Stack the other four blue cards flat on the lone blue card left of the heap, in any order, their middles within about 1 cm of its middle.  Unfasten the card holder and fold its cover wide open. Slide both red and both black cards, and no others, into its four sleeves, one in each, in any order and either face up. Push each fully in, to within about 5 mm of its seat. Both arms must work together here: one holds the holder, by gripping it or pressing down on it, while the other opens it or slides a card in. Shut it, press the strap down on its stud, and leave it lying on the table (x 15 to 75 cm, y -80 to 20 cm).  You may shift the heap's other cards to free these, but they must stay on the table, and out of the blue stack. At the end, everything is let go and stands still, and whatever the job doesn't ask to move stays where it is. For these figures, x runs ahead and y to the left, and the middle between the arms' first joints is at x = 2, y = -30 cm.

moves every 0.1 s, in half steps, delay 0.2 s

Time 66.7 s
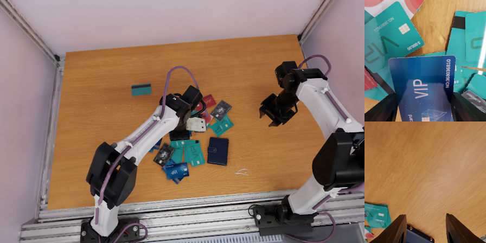C570 R579697317488599488564499423038 L497705310500600505509505401054

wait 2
L472490496498510500500
L445478491496522500500
L443476491496522500500
L430466492500528496500
L431458490503532492500
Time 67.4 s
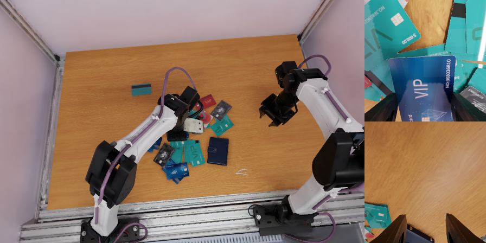C570 R579697317488599488564499423038 L493707310498600502505503400054

L433464486503532492500
L433470490503534492500
L436476493503534492500
L441482491503534492500
L458480494503528490500
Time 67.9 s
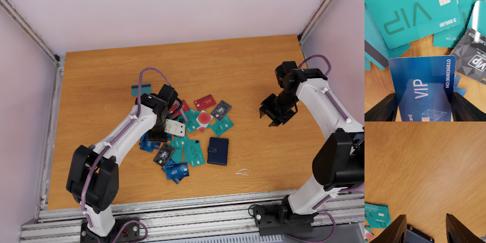C570 R579697317488599488564499423038 L476705308498600500491500400054

L470484495505526490500
L480488498505524490500
L482492494505522492500
L484492499505518492500
L486488499505516492500
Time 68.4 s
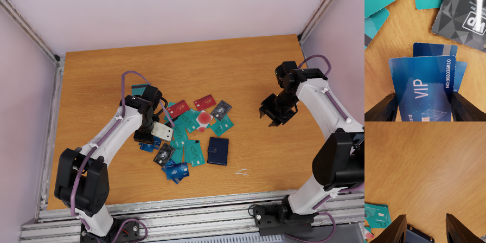C570 R579697317488599488564499423038 L468707307498600498478498402054

L490486501505514492500
L490486499505512492500
L490488499505512492500
L492488497505512492500
L496484500507508493500
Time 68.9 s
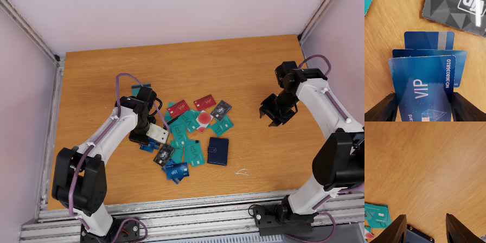C570 R579697317488599488564499423038 L464709306498600497472497404054

L502480500507506493500
L504478500507504493500
L506478501507504493500
L506480501505504492500
L504482500504502494500
